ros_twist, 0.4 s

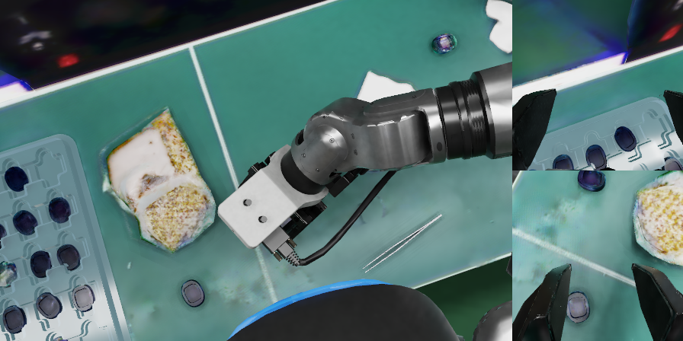R 182 5 57, -22 54 -82, 91 41 2, 45. L 359 279 108, 73 -30 -61, -36 -93 2, 82. Camera 114 28 661, 20 -7 -98, -32 -95 0

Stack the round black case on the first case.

right_twist: {linear: {x: 0.001, y: -0.102, z: -0.018}, angular: {x: -0.21, y: -0.02, z: 0.33}}
right_gripper: {position: 0.046}
left_twist: {linear: {x: 0.000, y: 0.000, z: 0.000}, angular: {x: 0.00, y: 0.00, z: 0.00}}
left_gripper: {position: 0.082}
